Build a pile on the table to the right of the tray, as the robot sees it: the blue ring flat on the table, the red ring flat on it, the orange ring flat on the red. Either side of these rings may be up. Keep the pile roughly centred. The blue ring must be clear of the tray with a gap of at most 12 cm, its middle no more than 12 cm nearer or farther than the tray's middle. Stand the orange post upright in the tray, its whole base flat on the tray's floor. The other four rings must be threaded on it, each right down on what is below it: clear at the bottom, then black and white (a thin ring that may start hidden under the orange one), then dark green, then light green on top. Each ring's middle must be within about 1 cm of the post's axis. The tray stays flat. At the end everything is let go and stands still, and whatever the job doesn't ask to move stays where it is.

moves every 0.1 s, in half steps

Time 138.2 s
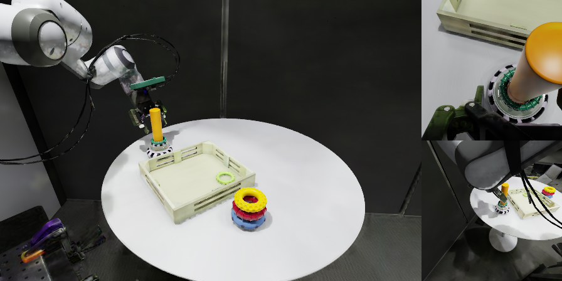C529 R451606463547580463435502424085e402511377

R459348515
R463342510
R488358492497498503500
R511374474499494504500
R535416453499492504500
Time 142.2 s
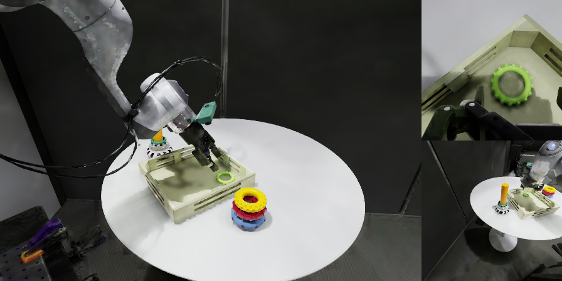C529 R511617416561579490486498401085e423488352

R512516496506500500500
R512516496506500500500
R512518496506500500500
R511516498506502500500
R509512499506502500500
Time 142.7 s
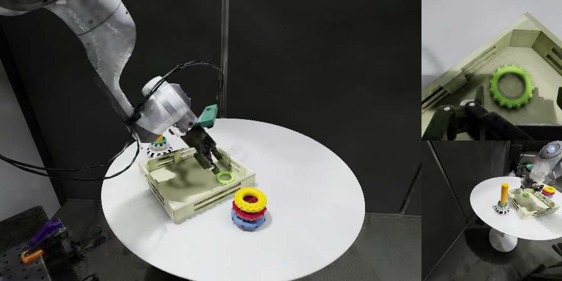C529 R512619415561579491487499401085e425489353

R506508500506502500500
R504504499506502500500
R505504498506502500500
R505504498
R503504497
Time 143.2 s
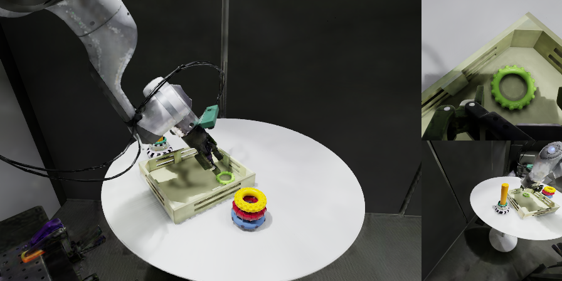C529 R513620416561579492486500401085e425490353

R501502496
hold
hold
hold
hold
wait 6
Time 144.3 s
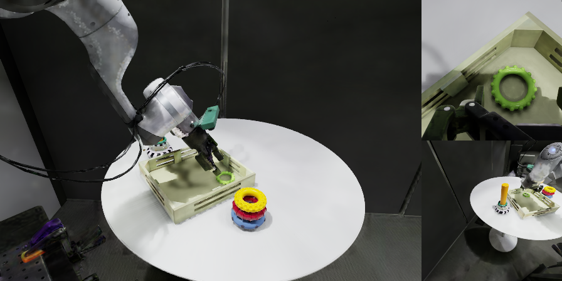C529 R513620415561579493486501401085e425490353

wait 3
R505510498
R511520498
R518534498
R522544499
R524544504
R526540511
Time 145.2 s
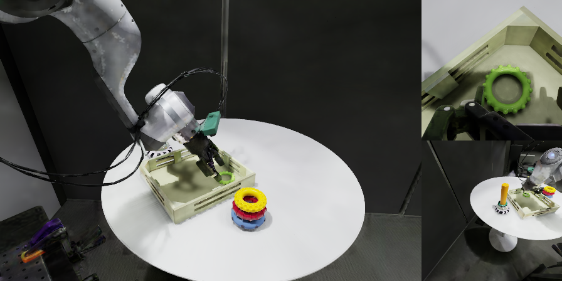C529 R514624413560579492486501401085e426492354

R525534515
R525530515
R525530515
R523524514
R523524514
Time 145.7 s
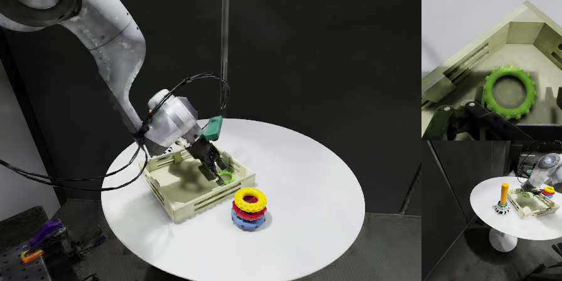C529 R516628413560579491486500401085e428495356

R521524513
R521522513
R519520513
R517516512
R515512512
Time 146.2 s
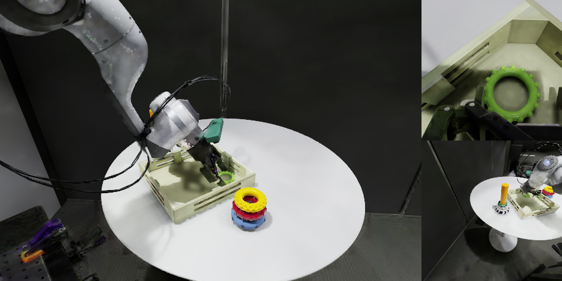C529 R517630413561579491486500401085e428497357

R515510512
R514510513
R513510511
R508510507
R505506504
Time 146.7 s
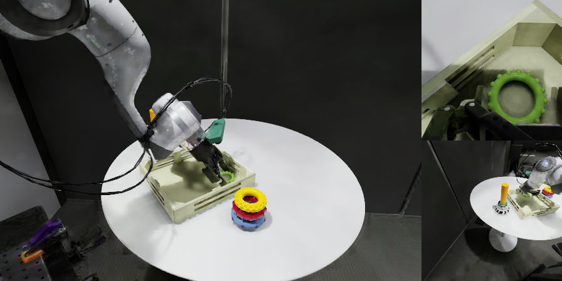C529 R519631414561579492486501401085e429498357

hold
hold
R495498502
R496498501
R496498499
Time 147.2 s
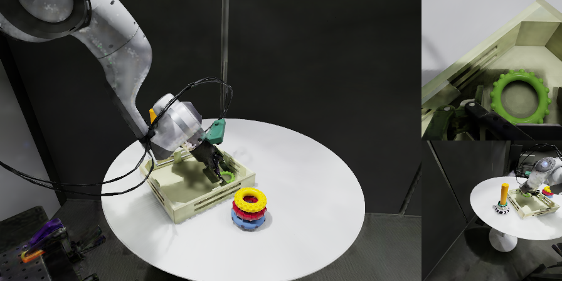C529 R519632415561579493486502401085e430499357

R497498497
R499496496
R499496496
R499496496
R499496497
R497496497
R497496497
R499496497
R499496497
R499496497
R499496497
R497498497
R497498497
R497498497
R498500495
R498500495498500499460
R499500497498500499460
R501498498498500499460
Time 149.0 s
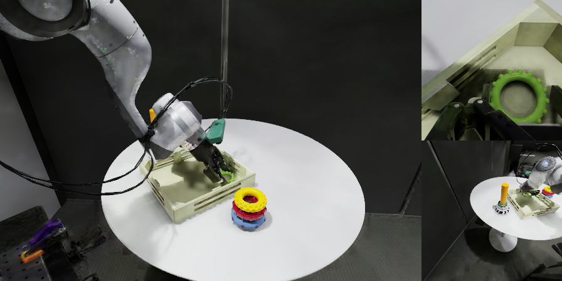C529 R519631415561579493486501401072e430499357

R500502500498500499460
R498506499498500499460
R498506499498500499460
R500504500500500500460
R500504500
R500504500
R500504500
R500504500
R495488502
R488474504
R466446514
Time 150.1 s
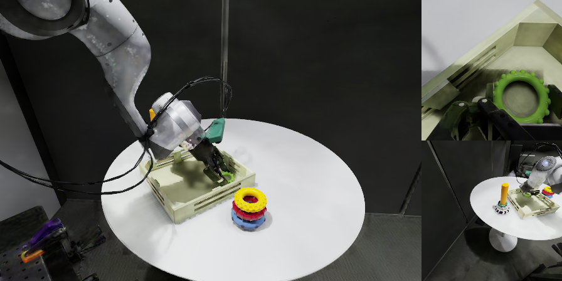C529 R518630415561579493486501401065e429497356

R444418521
R418392529
R399378529
R389372528
R384374524
